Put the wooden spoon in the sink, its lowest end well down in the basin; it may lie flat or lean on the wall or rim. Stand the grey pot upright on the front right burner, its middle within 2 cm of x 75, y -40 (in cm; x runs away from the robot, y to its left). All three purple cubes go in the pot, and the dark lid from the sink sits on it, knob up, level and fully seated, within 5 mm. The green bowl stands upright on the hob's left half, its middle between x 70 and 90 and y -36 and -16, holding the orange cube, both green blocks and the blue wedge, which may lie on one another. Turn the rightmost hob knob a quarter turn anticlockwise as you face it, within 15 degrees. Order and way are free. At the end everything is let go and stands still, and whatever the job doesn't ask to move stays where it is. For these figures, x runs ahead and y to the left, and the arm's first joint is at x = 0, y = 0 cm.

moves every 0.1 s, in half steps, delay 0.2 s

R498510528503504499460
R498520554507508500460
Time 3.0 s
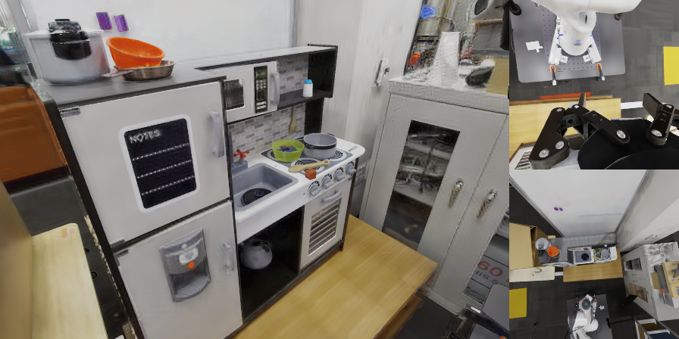C528 R579536321497593462422474442090e649479250

R497526570507510500460
R496524567507508500460
R496520567508508498465
R499522567508508498475
R496524567508510498485
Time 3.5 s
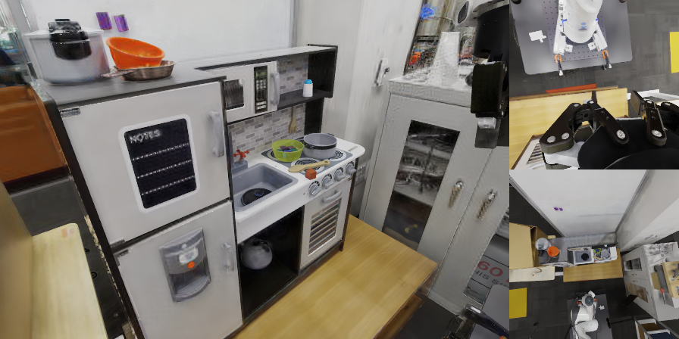C528 R578541334495595468418478447052e644475254

R496524567507510500495
R497522565507508500500
R499524567508508498500
R496524567508508498500
R495524566508510498500
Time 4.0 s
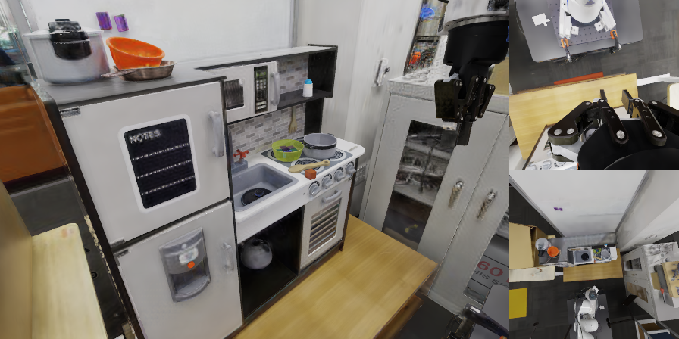C528 R578547351493597476414482453031e638471262

R496522567507510500500
R499522567508510498500
R499522567508510498500
R496524567508508498500
R496524567507508500500
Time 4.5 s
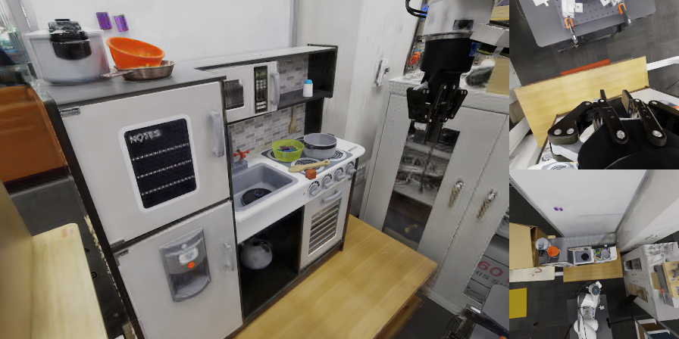C528 R577553368492598484410486460031e631468271

R497524565507510500500
R497522565508510498500
R495522566508510498500
R496522567508508498500
R498524568507508500500
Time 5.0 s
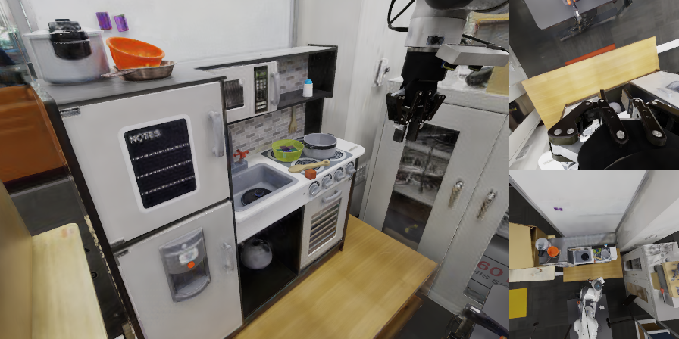C528 R576559385491599492406489467031e625467281

R497524565507510500500
R495522566507510500500
R495522566507510500500
R495522566507510500500
R495524566507508500500
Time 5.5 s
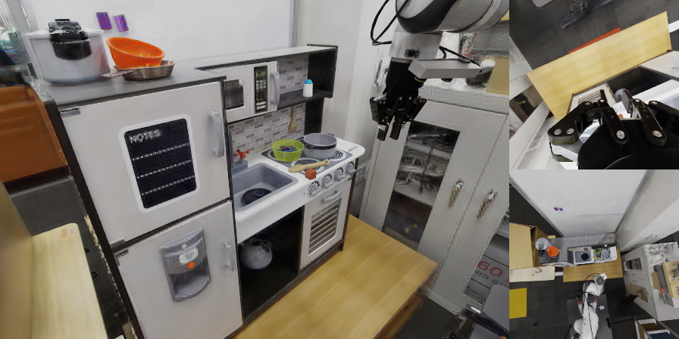C528 R575565402492600500404492474031e618468292

R494524568510508499500
R494524568509510501500
R497524565507510500500
R497522565507510500500
R494522568508510498500
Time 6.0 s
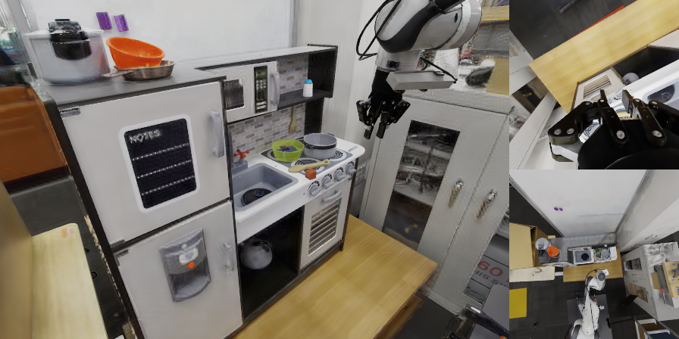C528 R575571419492599508402494482031e612471303

R495524566507510500500
R495524566507510500500
R497522570507510500500
R494522568507508500500
R494524568507508500500
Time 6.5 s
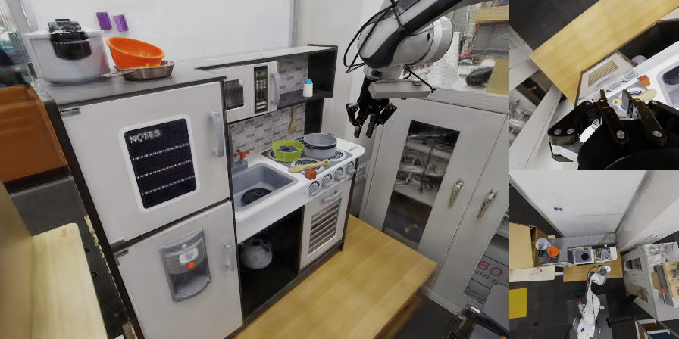C528 R574577436494599516401495491031e605476315

R496524567509510501500
R496522567510510499500
R495522566508510498500
R495524566507510500500
R495524569507510500500
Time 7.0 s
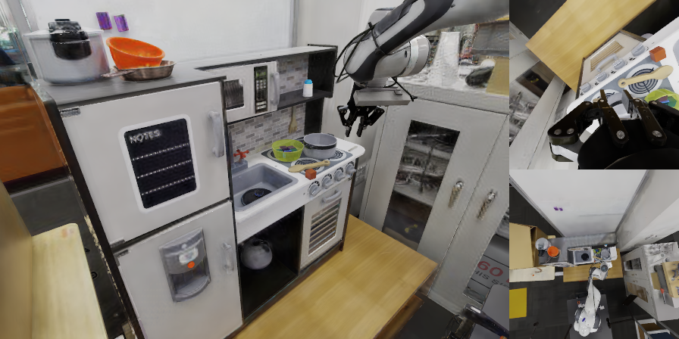C528 R573583451495597523400496498031e600483325

R497522570507510500500
R496522567508508498500
R495514540506504499500
R497512534504504501500
R497508534503506502500
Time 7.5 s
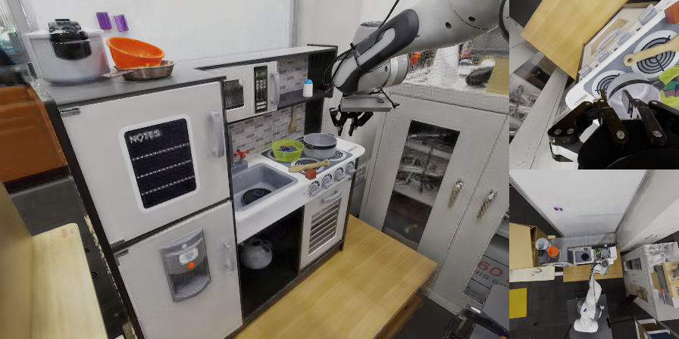C528 R572589469499595531400497507031e595495336

R498512542504506501500
R498516528
R496506521503504499500
R497500519
R500506519
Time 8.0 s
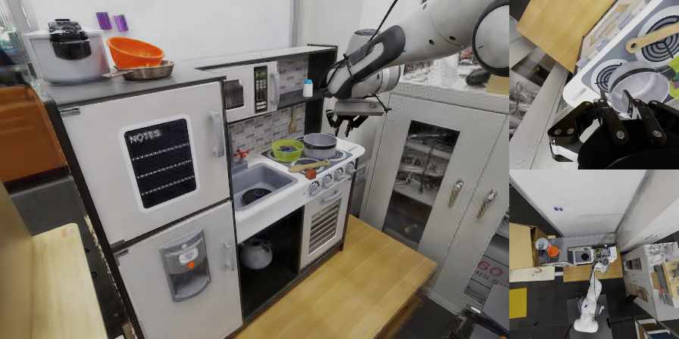C528 R572592477500594534401496511031e594502341

R499510516501502498500
R499506516503504499500
R497504515
R499506516
R499506512
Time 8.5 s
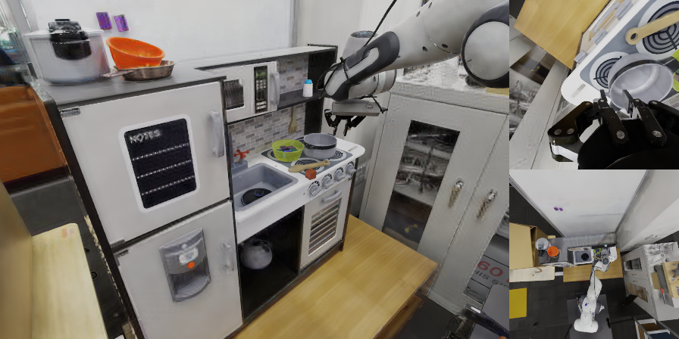C528 R572593481501594535401496513031e593505344

R499502504
hold
hold
hold
R497520505
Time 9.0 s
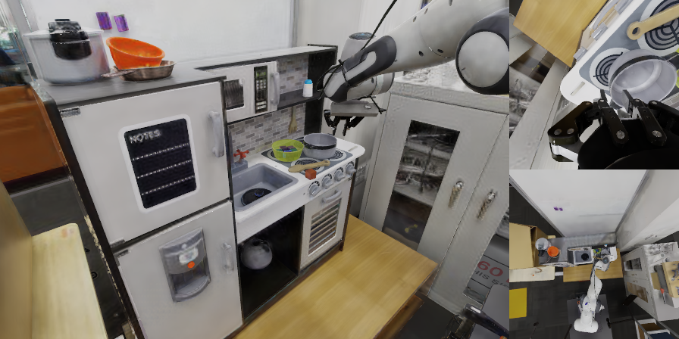C528 R572594483501593536401497513031e593507345

R498534511
R499542516
R498526513
R496514509
R497512508
R501520510
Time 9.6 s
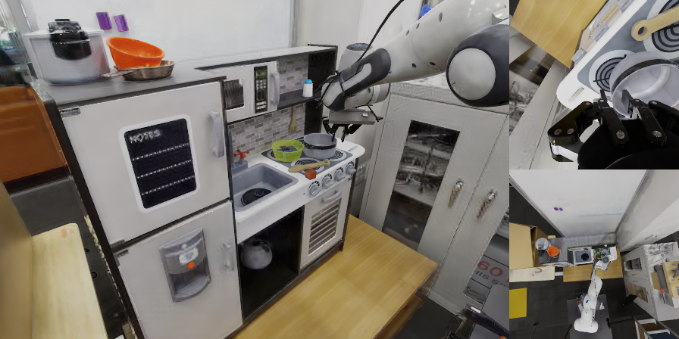C528 R572600484501593536401497513031e592512348

R501520510
R499510509
R498510506
R500512507
R500514507
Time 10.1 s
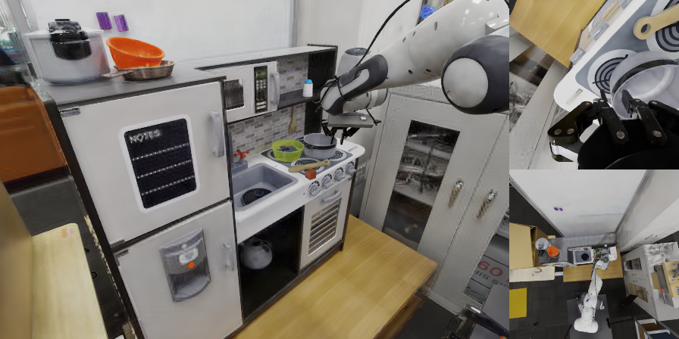C528 R571604486501594535401497513031e592515349

R498508506
hold
hold
hold
hold
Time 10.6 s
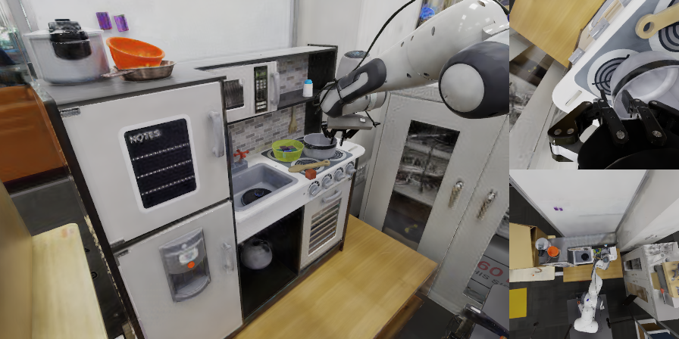C528 R571606486501594535401497513031e592517350

R500500500502500501469
R500500500500500500469
R501500498500500500472
R500498500500500500482
R500498500500500500492
R500498500500500500494
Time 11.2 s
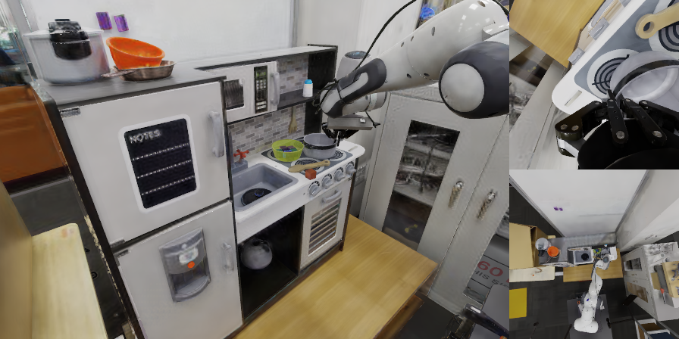C528 R571606487501593536401496513007e593517350

R503488502500496500494
R505478503500494500494
R513476509499482502494
R521486512499470502494
R527496518499468502494
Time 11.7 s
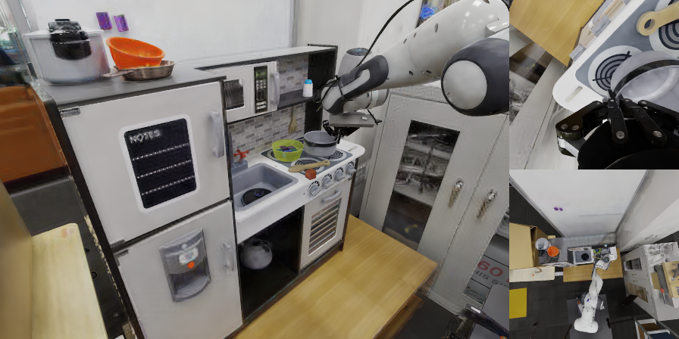C528 R572603487500593536400497509007e594516350

R525498517500468500494
R513498516500466500494
R516502515499468502494
R524504518499468502494
R522504517499470502494
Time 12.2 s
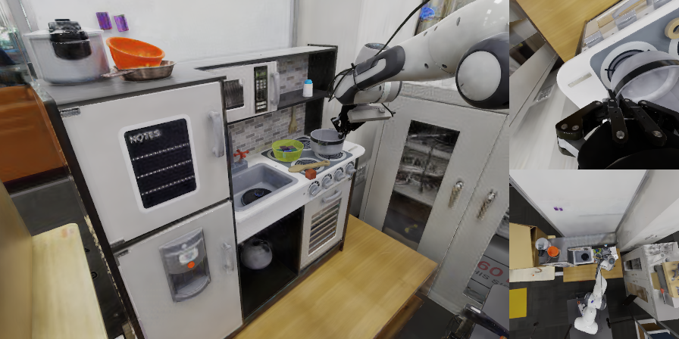C528 R578601491490593534402497479007e602517353

R509502511499482502494
R504506508500486500494
R501508506500486500494
R507512507500486500494
R512508508499488502494
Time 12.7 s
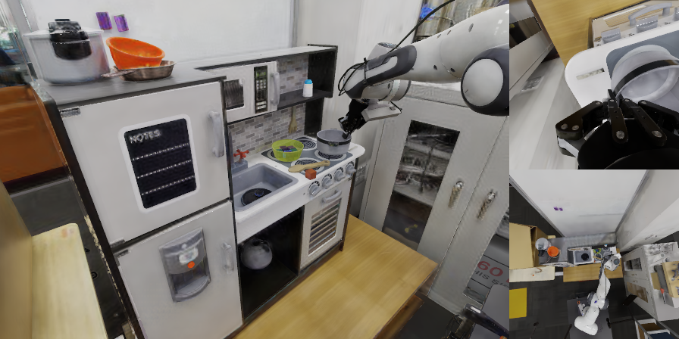C528 R582602494483594531408497460007e607522356

R502510504
R497512501
R496512499
R499506502
hold
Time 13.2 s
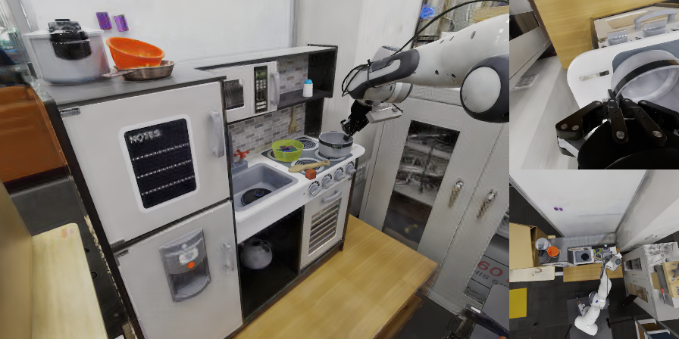C528 R584605495480594529411496454007e609526358

hold
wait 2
R500502500500500500525
R500500500500500500525
R500500500500500500524
R500500500500500500514
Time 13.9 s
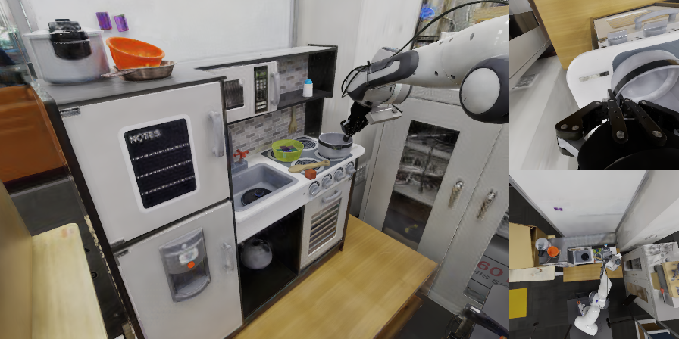C528 R584605495480594529411496454012e609526358

R504484493
R508466488
R502450475502492501500
R496446466502482501500
R481466463501472503500
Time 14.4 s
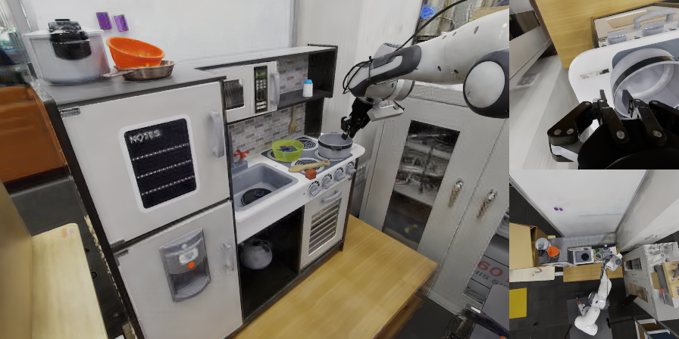C528 R584602494480593530411496454032e609523357

R476480467502466504500
R471492468501464506500
R471492468504464505500
R468490469502464504500
R468494469501464506500
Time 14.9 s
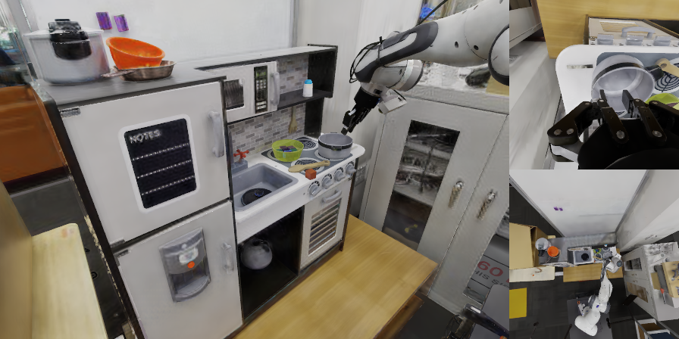C528 R579594486470592525428496430032e613512353

R469500470501464506500
R472500474504464505500
R470502473502464504500
R468502472502464504500
R472504474501464506500
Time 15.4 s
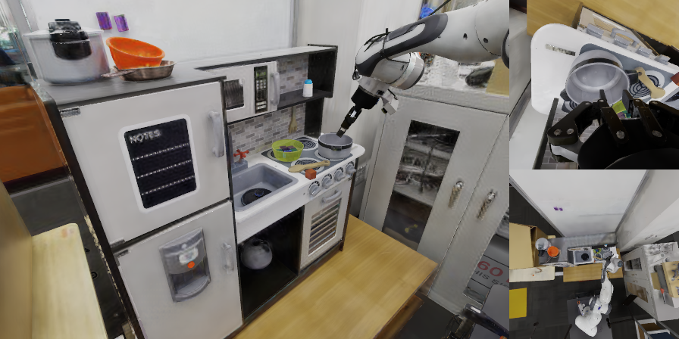C528 R571593479460590515456496411032e615511352

R472508474501464506500
R471510476502464504500
R471510476502464504500
R472512474502464504500
R473514475502464504500
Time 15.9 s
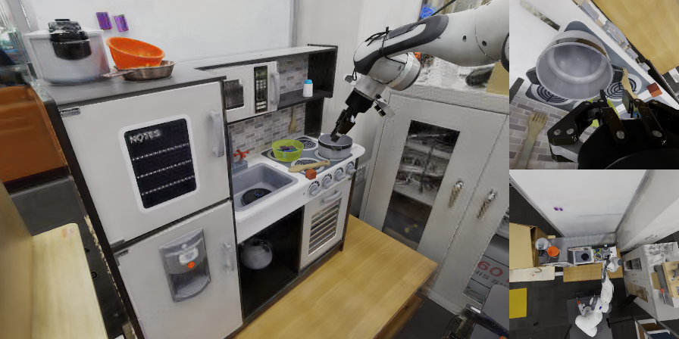C528 R563595472454589503488497401032e616514354

R474518478503466502500
R473516480502470501500
R479512484502478501500
R486510488500486500500
R491510492500490500500
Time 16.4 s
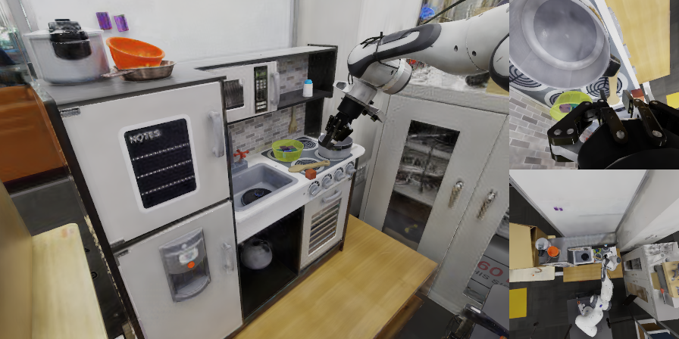C528 R557598466452587491516499401032e615519356

R490510493500492500500
R489510495500492500500
R490510493500492500500
R492508494500492500500
R493508496
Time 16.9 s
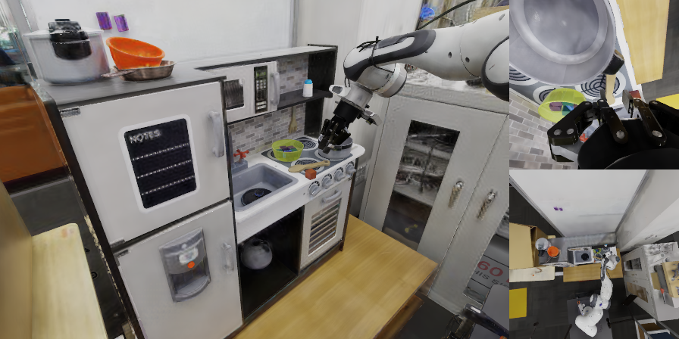C528 R553601463452587486526499404032e614522357

R497504498
hold
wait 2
R491518496499500502500
R483532493499500504500
R480540494
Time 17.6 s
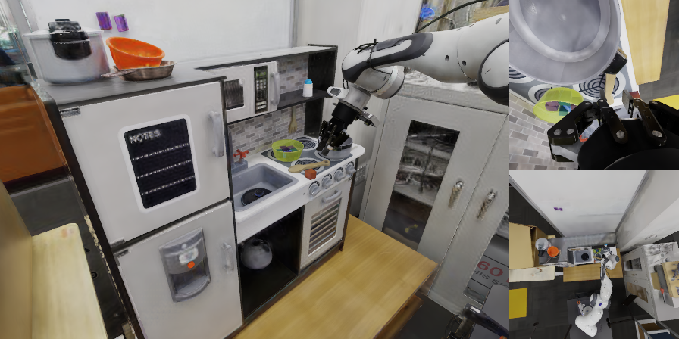C528 R552603463452586485529499404032e613524357

R488522497499500504500
R491510496
R492510497
R491518496
R489516498
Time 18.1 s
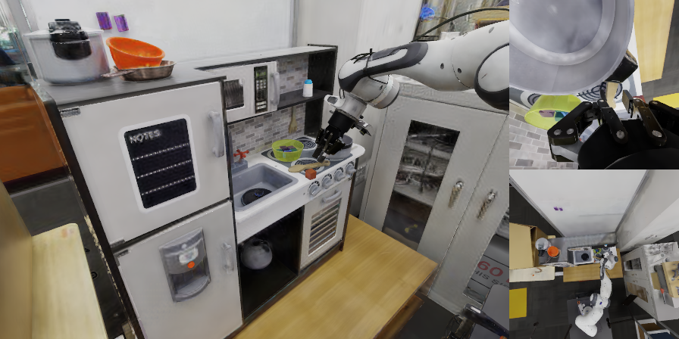C528 R549609462450585484529500404032e613526358

R491510499
R492508497
R492512497
R492512497
R496508499
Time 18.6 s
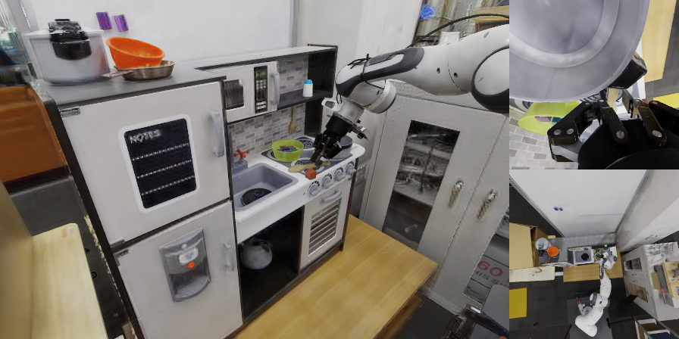C528 R547612461450585484529499404032e612527358

hold
hold
hold
R500498500500500500469
R500498500500500500469
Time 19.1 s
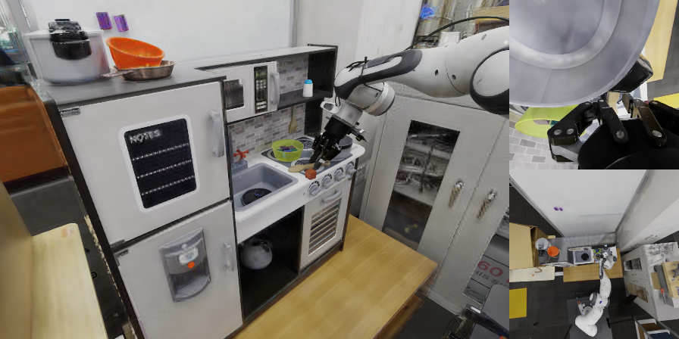C528 R546614461450585484529499404032e612528359

R500498500500500500472
R501500498500500500482
R501500498500500500482
R501498498500500500482
R501488496
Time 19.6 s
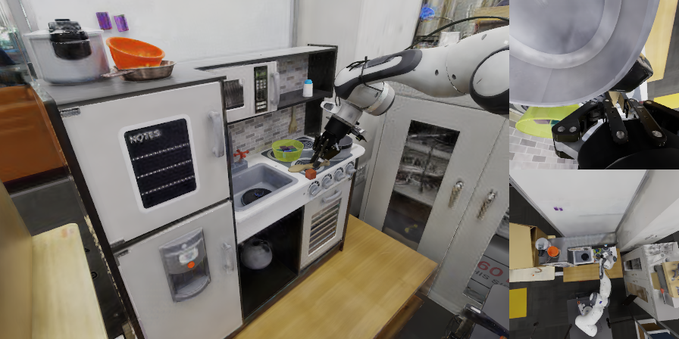C528 R546613461450585484529499404019e612527358

R504478491
R508460481
R511446476
R514432468
R513424466
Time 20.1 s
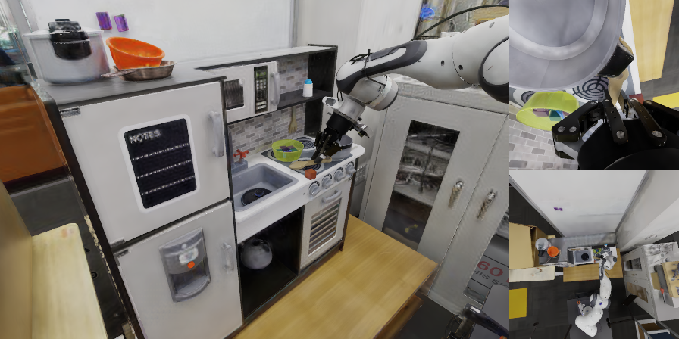C528 R547608458450585484529499404019e613522357

R508454477
R501488491
R496514499
R496508502
R498494503
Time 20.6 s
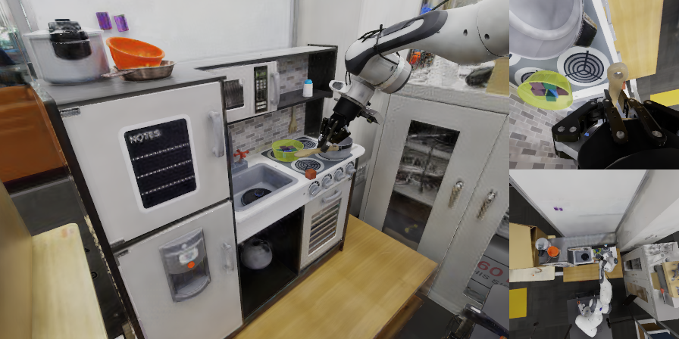C528 R549596453450585484529499404019e616509351

R497494501
R499502497
hold
hold
hold
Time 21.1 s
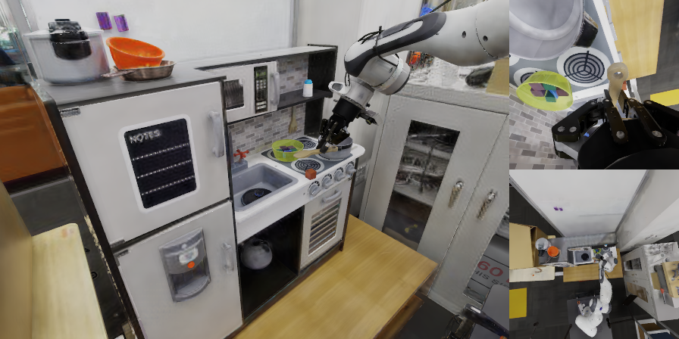C528 R549596453449585484529499404019e616510352

hold
R475506491502508497490
R451512480502516494490
R434516469502520494490
R439514469502520494490
R450514474503520495490
